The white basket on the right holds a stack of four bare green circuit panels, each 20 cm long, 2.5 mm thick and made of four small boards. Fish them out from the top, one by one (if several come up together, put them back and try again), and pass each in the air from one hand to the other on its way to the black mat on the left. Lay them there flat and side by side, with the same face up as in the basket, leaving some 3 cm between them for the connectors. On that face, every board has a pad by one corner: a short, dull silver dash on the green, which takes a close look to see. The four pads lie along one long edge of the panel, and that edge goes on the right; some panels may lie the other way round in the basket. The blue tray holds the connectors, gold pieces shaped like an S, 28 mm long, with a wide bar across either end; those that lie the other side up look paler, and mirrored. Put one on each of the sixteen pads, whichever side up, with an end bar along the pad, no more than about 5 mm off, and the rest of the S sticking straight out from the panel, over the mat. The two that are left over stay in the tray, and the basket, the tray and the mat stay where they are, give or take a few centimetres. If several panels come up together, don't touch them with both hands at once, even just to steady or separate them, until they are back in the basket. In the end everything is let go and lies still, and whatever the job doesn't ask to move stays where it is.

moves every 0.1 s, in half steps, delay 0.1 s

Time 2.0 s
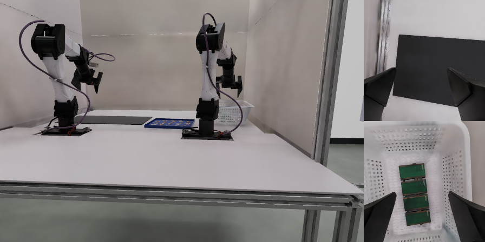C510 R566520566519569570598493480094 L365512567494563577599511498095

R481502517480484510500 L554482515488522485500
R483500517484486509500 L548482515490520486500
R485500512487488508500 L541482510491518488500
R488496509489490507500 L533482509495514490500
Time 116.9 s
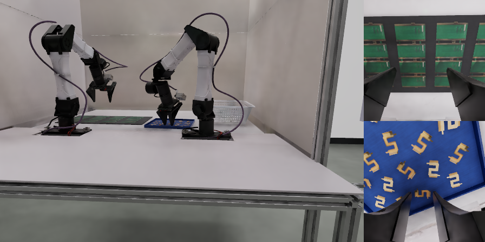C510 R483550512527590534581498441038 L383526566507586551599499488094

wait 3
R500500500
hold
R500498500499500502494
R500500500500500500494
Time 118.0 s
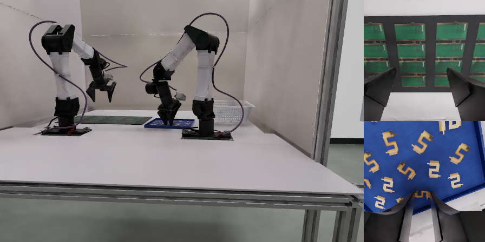C510 R483550512527590535581498442027 L383526566507586551599499488094

R503498497500500500494
R503498499500500500494
R501486498500500500494
R500472500500500500504
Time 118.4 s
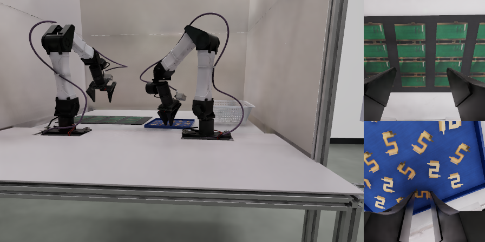C510 R483550512526590535581499442027 L383526566507586551599499488094

R500468500
R495464502
R489458507
R487452508
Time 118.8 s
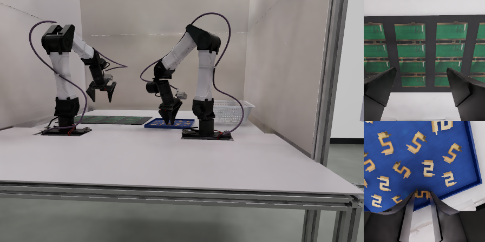C510 R485548511528590534581496442027 L383526566507586551599499488094

R480450514502498505500
R472448520502494505500
R450458533501486504500
R433466546501480503500
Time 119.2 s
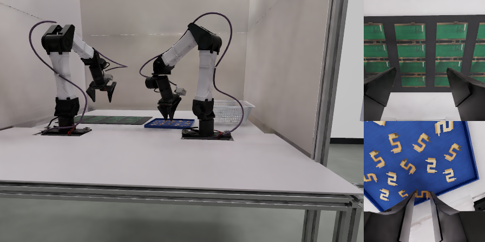C510 R483543512527590535582498443027 L383526566507586551599499488094

R436480543500480500500
R431490546500476500500
R427490551499474502500
R416486557502472505500
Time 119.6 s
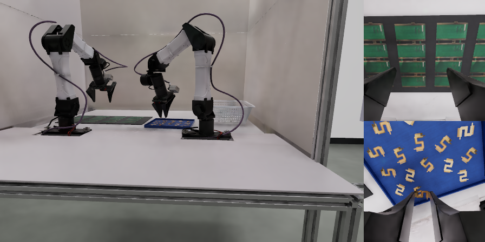C510 R476540518525590536587496450027 L383526566507586551599499488094

R405488564502472505500
R405492564502470505500
R408492563502472505500
R408496563502470507500
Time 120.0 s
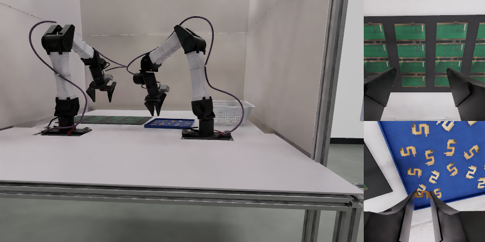C510 R464540525520590538592495462027 L383526566507586551599499488094

R406498562504470508500
R408498563504470508500
R415504559504472506500
R427508551504476506500
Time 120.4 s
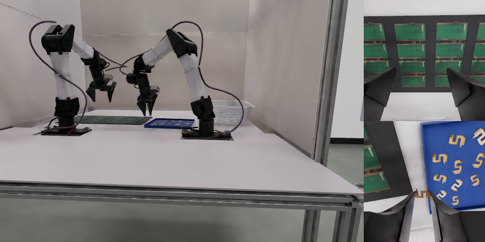C510 R453541533515591540597495475027 L383526566507586551599499488094

R435508545504480508500
R444508539504484508500
R447504536504488508500
R454500533504490508500
